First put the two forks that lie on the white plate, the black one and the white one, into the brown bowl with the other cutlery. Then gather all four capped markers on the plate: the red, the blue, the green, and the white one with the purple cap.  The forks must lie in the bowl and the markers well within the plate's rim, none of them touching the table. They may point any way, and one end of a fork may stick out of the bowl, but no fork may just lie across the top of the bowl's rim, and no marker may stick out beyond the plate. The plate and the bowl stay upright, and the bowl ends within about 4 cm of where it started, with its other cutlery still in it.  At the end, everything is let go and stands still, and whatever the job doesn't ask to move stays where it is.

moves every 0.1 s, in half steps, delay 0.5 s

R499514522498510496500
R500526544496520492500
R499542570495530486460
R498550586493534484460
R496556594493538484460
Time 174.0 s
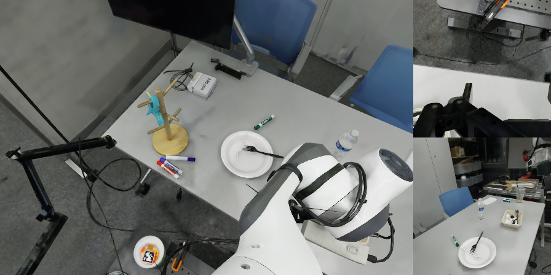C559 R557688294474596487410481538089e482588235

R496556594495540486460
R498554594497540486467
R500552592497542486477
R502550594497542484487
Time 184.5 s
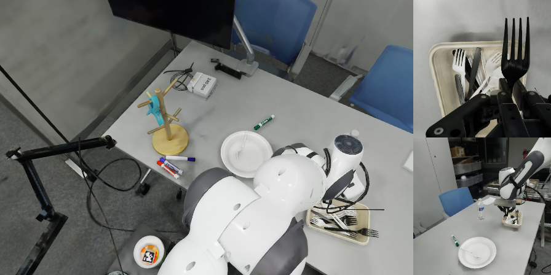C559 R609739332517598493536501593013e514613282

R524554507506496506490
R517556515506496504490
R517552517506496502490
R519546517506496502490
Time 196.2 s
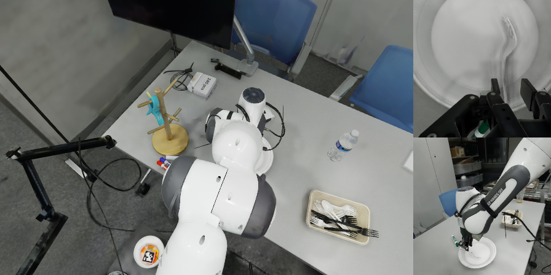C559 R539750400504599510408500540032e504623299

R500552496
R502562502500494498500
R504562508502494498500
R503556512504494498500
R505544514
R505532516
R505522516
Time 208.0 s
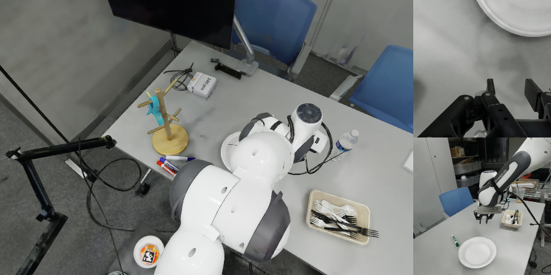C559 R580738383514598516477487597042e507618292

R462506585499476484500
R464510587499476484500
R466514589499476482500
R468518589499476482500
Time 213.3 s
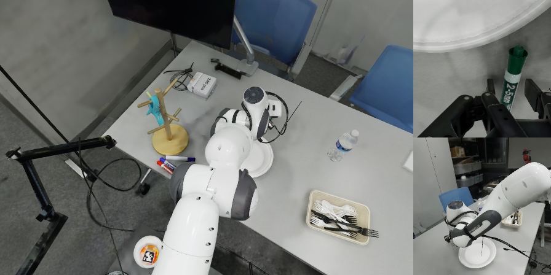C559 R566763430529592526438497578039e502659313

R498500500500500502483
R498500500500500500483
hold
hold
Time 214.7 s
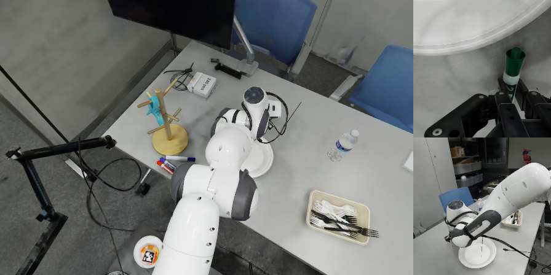C559 R565762430528592527437497577017e503655313

R427468381496446500490
R427476381496446498490
R429480383498444496490
R429482385500444494490
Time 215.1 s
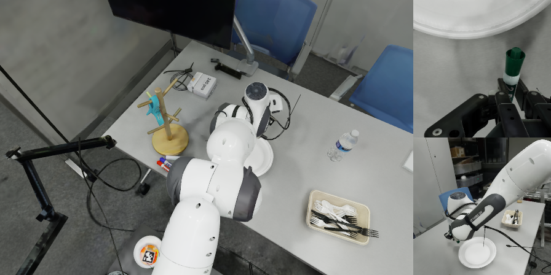C559 R558750425520593530422497562017e503642308

R431486387502444494490
R435490387502446494490
R438500391504446492490
R446506400506450492490
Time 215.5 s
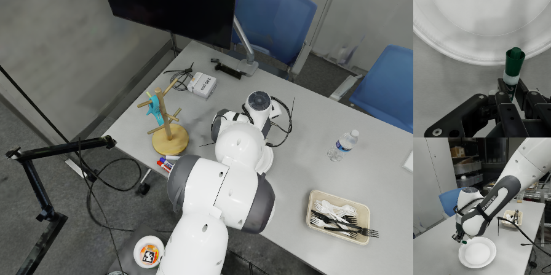C559 R549748413510594533408496539017e507628300

R459506420506460492490
R471514439504470492490
R480518455504478492490
R483520467504482494490
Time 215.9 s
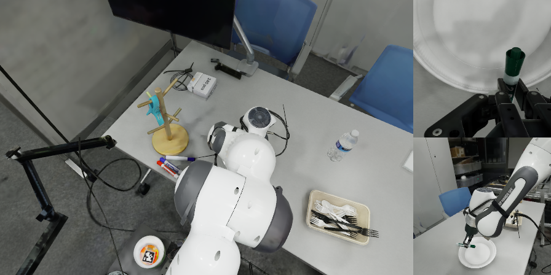C559 R539749400501594535401496513017e512620292

R485520475504486494490
R489520484506488496490
R492514490506492496490
R496514492506496496490
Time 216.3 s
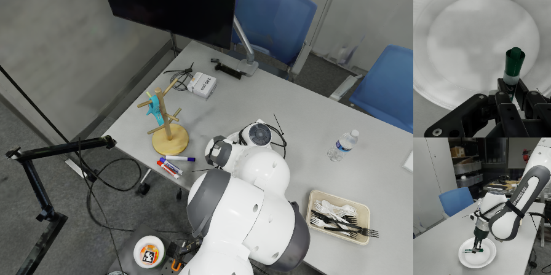C559 R535753391496593536400497495017e516618286

R498512494504498496490
R498514494
R498516494
R500516494504498496490
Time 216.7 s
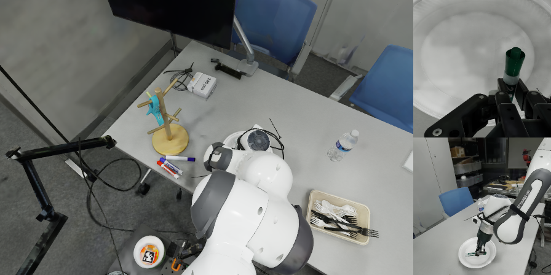C559 R533756388495593536401498489017e518619286

R502512494504498496490
R504508496504498494490
R504502496504498494490
R504500496502498494490
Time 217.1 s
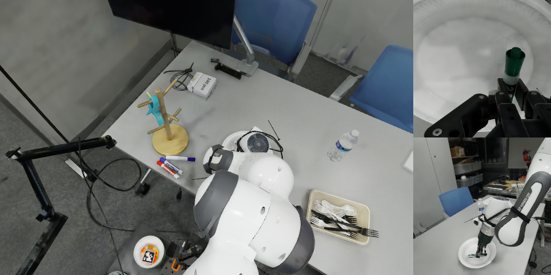C559 R532758387494593537401498489017e519620286

R504498496502498494490
R504498496
R502500496
hold
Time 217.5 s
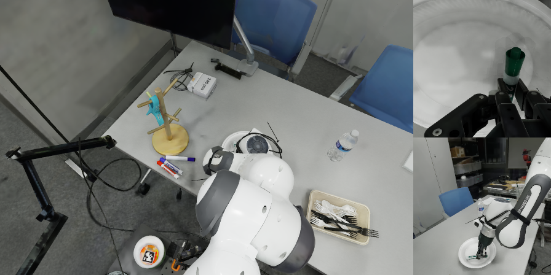C559 R532760387494593537401498489017e519621287

hold
R498496500
R500496500
R502496498
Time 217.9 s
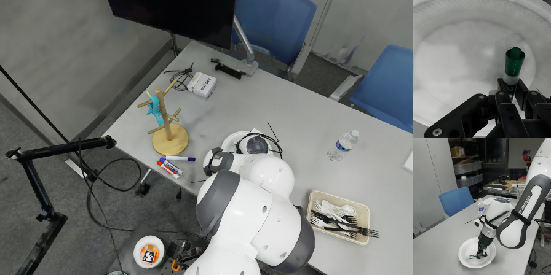C559 R533760387495592538401500487017e519621287

R502496498
R502496498
R502494500
R500496500
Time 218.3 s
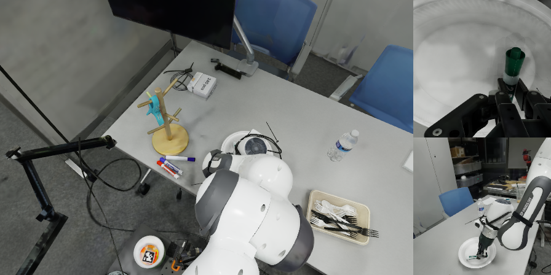C559 R532760387496592538401500488017e519621287

R500496498
hold
hold
hold
hold
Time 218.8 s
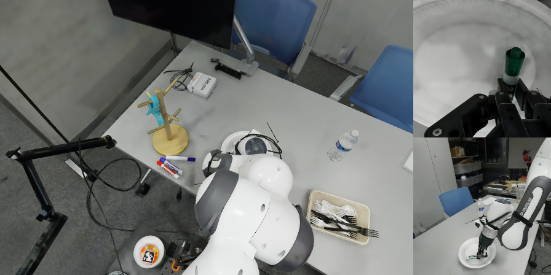C559 R532760387496592538401500488017e519621287

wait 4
R500498500500500502514
R500498500500500502510
R500496500500500502510
R500494500
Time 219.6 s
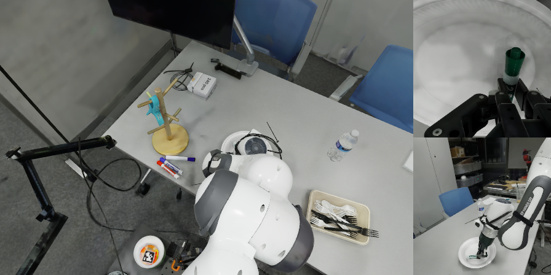C559 R532760387496592538401501488017e519621287

R501464486
R499434474
R473426465498488500532
R448428458496480498532
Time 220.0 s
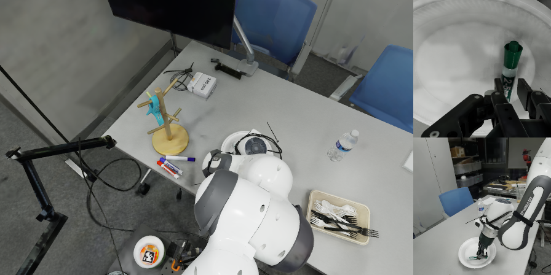C559 R532759387496592538401501488027e519620286

R426438455496470498529
R410458460496466498519
R405474464496464496510
R407484470496464496500
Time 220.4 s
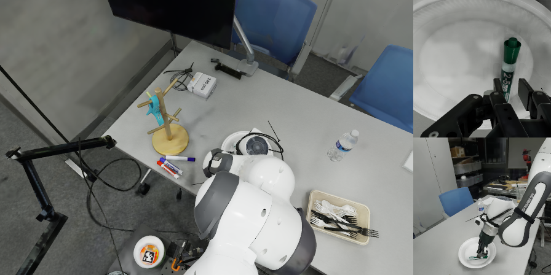C559 R532754385495592538401500488030e518617283

R407490476498464496500
R407492482500466498500
R409492484500466498500
R408492486500464498500
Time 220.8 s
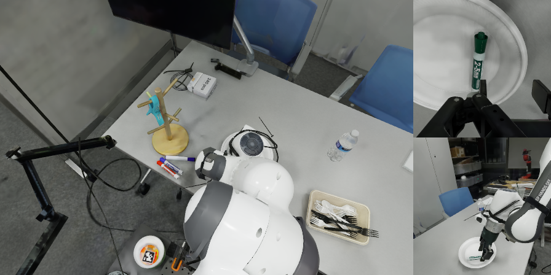C559 R520746380491593535403500475059e515610277

R408492486500464498500
R410490488502464498500
R408492490502466498500
R408492492504466498500
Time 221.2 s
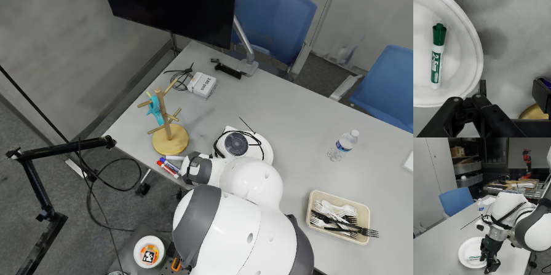C559 R505746376486594531408500460059e511607276

R406494494504464498500
R410496498504466498500
R420500501504468498500
R432502505506472498500
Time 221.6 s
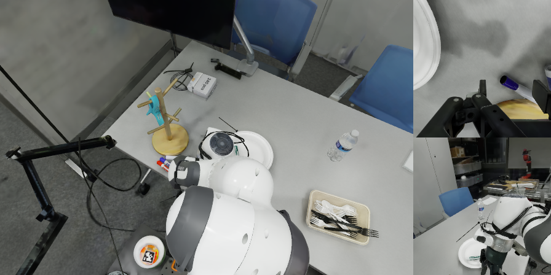C559 R490746373481594528416499446059e509606277

R444502508506476500500
R453502512506480502500
R467500515506486502500
R471504519506486502500
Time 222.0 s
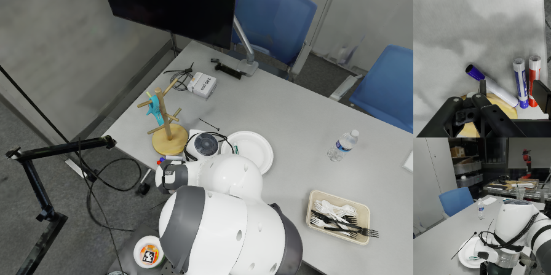C559 R476747371478594524425499433059e507606278

R473508521506488504500
R475512523506488504500
R477516523506488504500
R479518525506488504500
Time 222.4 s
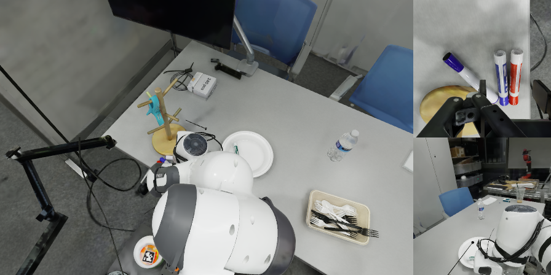C559 R469748369477595522431500427059e505606279

R479518529506488504500
R481514533508490504500
R485508535508492504500
R489504536508494504500
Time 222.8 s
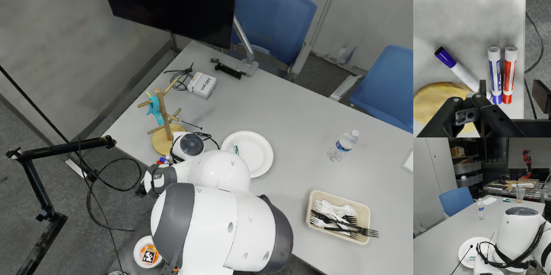C559 R467749368476595521434500425059e504606280

R491502536508496504500
R493502534508496504500
R493502532508496504500
R493504528508496504500
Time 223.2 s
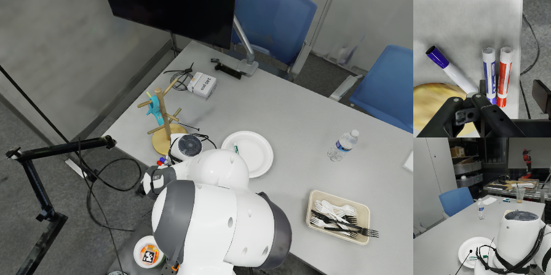C559 R465751367475595520437500423059e505607282

R493504520504498504500
R496504512
R498500506
hold
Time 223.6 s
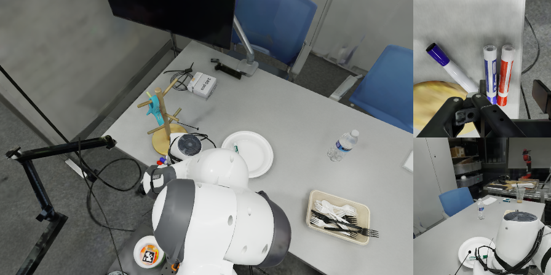C559 R465750369475595521438501422059e505608283

R500496498
R502496496
R500496496
R500496496
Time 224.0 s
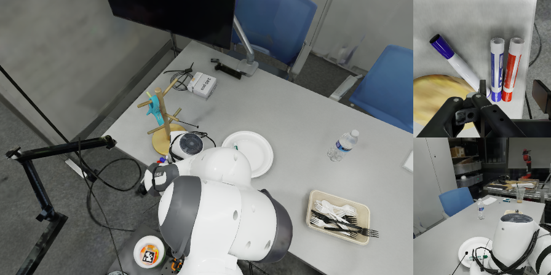C559 R464751372473594522438501421059e506610284

R500496496
R500496496
R500496496
R502496496
R500496496
R500496496
R502496496
R502498496
R502498494
R502500496
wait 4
